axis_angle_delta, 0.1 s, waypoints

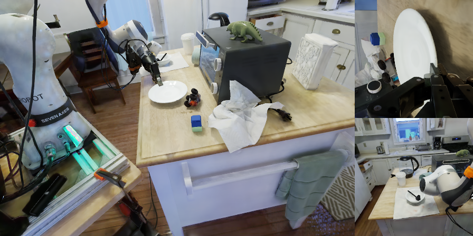R 417 -38 29, -33 -82 -47, 17 44 -88, 3. Camera -27 -644 392, 51 61 -61, 69 -71 -12

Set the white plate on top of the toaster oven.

position: 1.9 1.5 7.7; rotation: -0.76 0.20 0.62 3.9; gripper: 0.0
